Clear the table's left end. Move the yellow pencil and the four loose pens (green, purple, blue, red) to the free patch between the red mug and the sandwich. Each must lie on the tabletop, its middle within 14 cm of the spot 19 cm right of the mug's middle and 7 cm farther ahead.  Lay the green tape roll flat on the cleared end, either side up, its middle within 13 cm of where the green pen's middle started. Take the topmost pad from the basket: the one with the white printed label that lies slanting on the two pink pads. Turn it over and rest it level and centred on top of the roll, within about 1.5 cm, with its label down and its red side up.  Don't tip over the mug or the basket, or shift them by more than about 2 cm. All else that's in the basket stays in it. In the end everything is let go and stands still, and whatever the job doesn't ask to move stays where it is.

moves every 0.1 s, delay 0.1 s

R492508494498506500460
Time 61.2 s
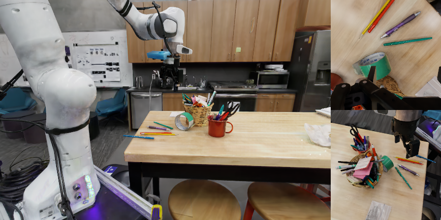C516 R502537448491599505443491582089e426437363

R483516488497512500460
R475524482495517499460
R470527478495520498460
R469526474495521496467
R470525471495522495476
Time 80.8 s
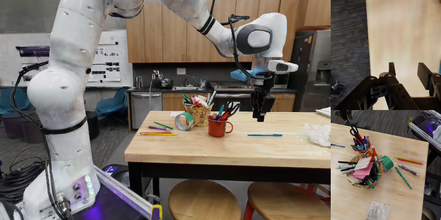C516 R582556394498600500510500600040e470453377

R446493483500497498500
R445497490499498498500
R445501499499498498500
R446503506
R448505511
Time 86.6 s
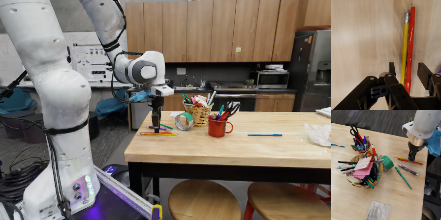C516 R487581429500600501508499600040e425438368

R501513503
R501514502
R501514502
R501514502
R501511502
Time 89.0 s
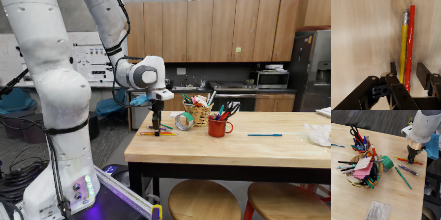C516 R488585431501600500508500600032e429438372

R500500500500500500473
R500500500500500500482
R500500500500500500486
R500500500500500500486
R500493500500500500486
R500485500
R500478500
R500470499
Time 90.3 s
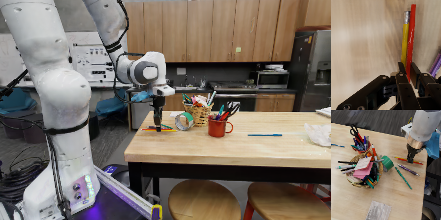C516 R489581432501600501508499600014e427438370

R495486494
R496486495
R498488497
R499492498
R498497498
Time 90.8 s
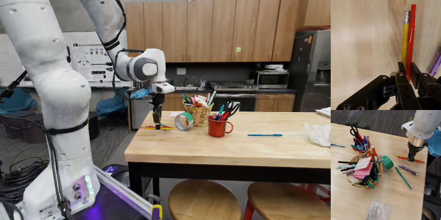C516 R488578431501600500508500600014e424438368

R498501499
R499503500
R500503501
R501502502
R501502502
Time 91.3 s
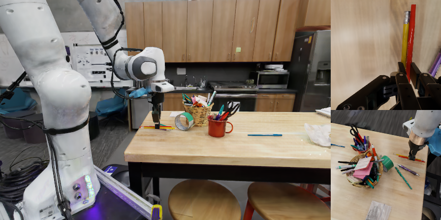C516 R488576430501600500509500600014e422437366

R501502502
R501502502
R502502502
R502502502
R502502502
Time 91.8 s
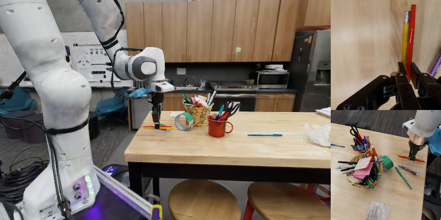C516 R487576430501600500508500600014e422437366

R512501495
R523499487
R534498481
R542497476
R546497474
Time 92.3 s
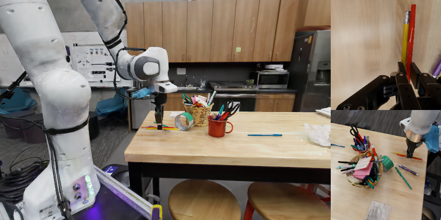C516 R491577428500600501508499600014e423437365

R546497473
R546497473
R546497473
R545497472
R545497472497499500490
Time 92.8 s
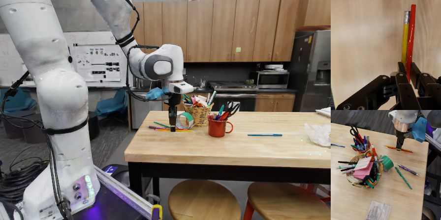C516 R507575417501600503509497600014e428438366

R545497471497499500490
R544497471497499501490
R544497471496499501490
R543496471496499501490
R544496471496499501490
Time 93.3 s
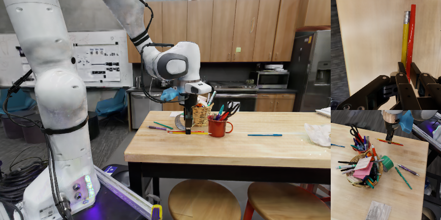C516 R522574408502600503509496600014e435438368

R544496472497499502490
R544496472497499502490
R544497473497499502490
R545497475497499502490
R545497477498500502490
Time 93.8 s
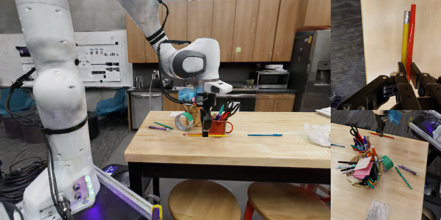C516 R537573398503600502508498600014e443440370

R545497479498500503490
R546497481498500503490
R547497482499500503490
R548498484
R548498486
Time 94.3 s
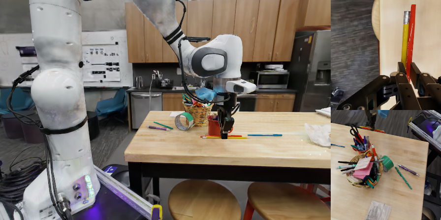C516 R553571390503600501508499600014e453443372

R549498488
R550499492
R551499495
R551499500
R551499505
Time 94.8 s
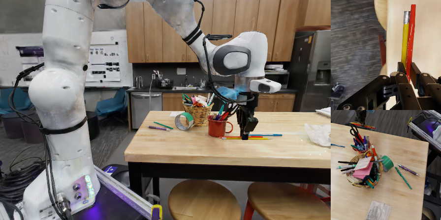C516 R570571385503600501508499600014e464448375

R551500510
R550500514
R549501519
R548502523
R546502527
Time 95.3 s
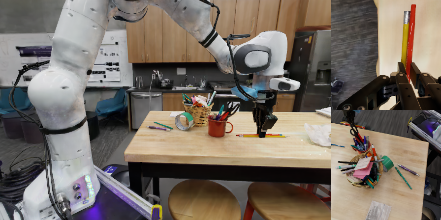C516 R586570389502600500507500600014e475457379

R544502531
R541503534500502503490
R538503536500503503490
R535503539500503502490
R533504540499504502490
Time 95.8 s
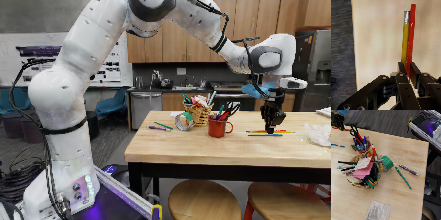C516 R599571399502600500504500600014e485467383

R524503529499504502490
R520509524499504502490
R516514519500504502490
R512513513500505502490
R509515509500505502490
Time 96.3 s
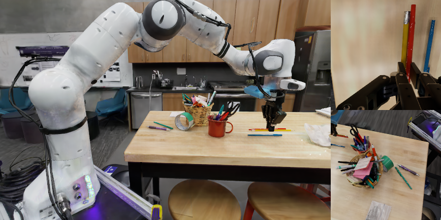C516 R607573410501600500503500600014e491478387

R506515505500505502490
R503514504500504502490
R502512503500504501490
R502510503500504501490
R503508503501505500490
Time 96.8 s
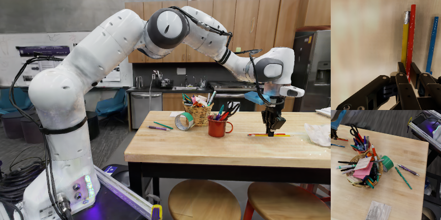C516 R608580412500600499504501600014e494484388

R504507503501505500490
R504508503501505500490
R505508503501504499490
R505506503501504499514
R506503503501504499500
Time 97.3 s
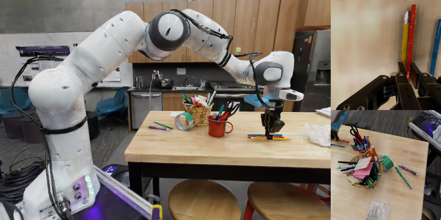C516 R608584412499600499504501600014e495485388

R505500503501504499500
R506499503501504499496
R505499503501504499490
R505499503501504499493
R504500502501504499500
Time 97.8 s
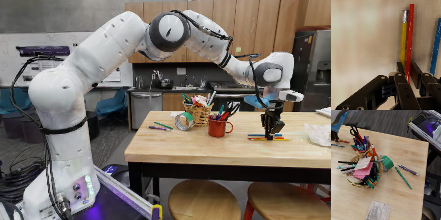C516 R608584412499600499505501600018e495486388

R504500500501503499500
R503501499
R501501498
hold
hold
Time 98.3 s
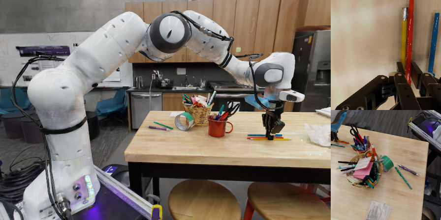C516 R609584413500600501508499600018e496486387

hold
R499499499499499500510
R499499499499500500510
R499499499499500500507
hold
hold
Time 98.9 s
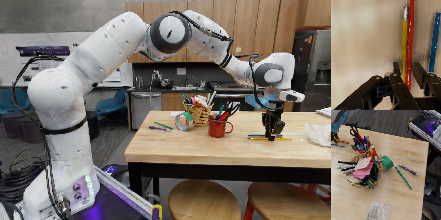C516 R609584412500600500508500600028e496486387

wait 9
R498486498
R497473497
R490465489500501501510
R480462480500501501510
R469467471500502502508
R459472466500502503500
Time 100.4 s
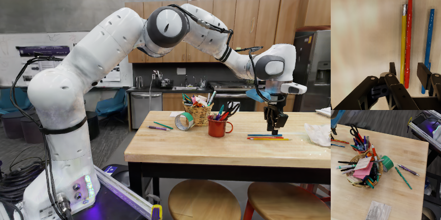C516 R610577411503600500508500600038e494483387

R454477465500502503500
R452479466500502502500
R451481468
R450482470501501501500
R449482472
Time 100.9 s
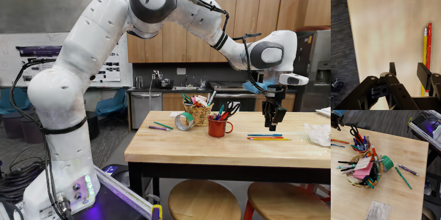C516 R598567399500600499514501599038e484466383

R448483474501501500500
R447484476
R445485478501501499500
R444486482
R443487484501502499500
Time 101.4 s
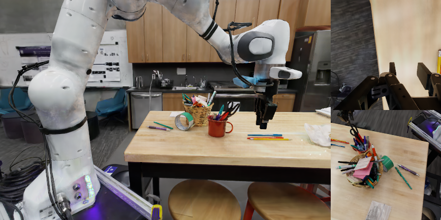C516 R583561390499600499517501599038e472454378

R442489489
R441491492501503499500
R441494497501503498500
R441496500501503498500
R442498505502503498500
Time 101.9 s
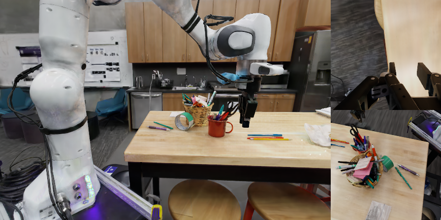C516 R565558387498600498520502598038e457445373

R443499508502503498500
R445500512502503498500
R447500515501503498500
R449501519501503498500
R451502522501503498500
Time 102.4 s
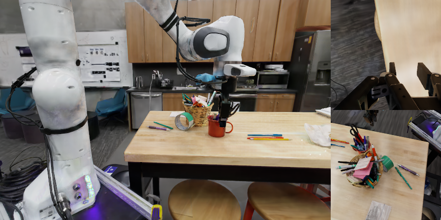C516 R547559391498600499524502597038e444440368

R453503524501503498500
R455503525501503498500
R457504526501503498500
R458504526501503498500
R460504527501503498500
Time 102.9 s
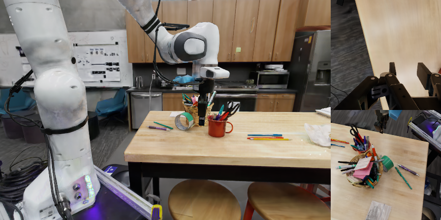C516 R531561401498600499527502596038e434438366

R461505528501504498500
R462505529502504498500
R463505530502504498500
R464505531502503498500
R464506532502504499500
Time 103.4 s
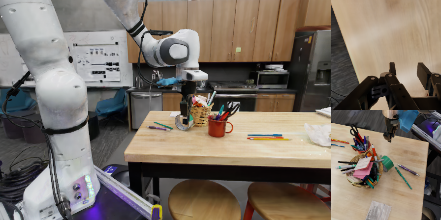C516 R517564412499600498530502595038e429437365

R465506533502504499500
R465506534502504499500
R466507535503504499500
R467507536503504500500
R467507536503504500500
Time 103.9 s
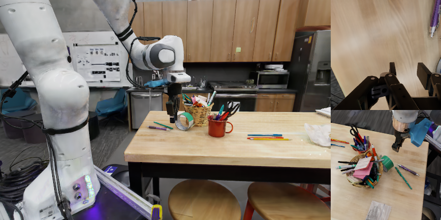C516 R505567425500600497533502594038e426437366

R468508536503505500500
R477506526503504500500
R480507524502504501500
R483508522502503501500
R483508523502503501500
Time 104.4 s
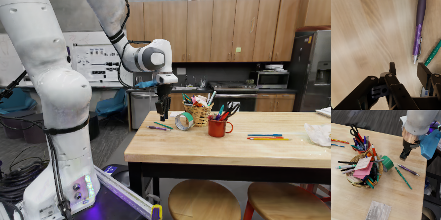C516 R495569436501600498536501593038e425437367

R486508520502503502500
R488507518502503502500
R491506516502503502500
R492506516502502502500
R492505516502502502500
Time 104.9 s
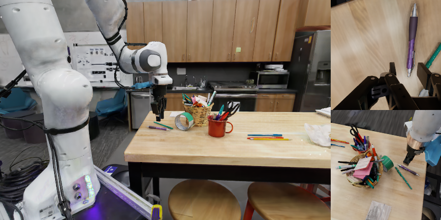C516 R490570440501600498538501593038e425438369

R493505516502502502500
R493504516502502502500
R494504516502502502500
R494504516502502502500
R496503514502502502500
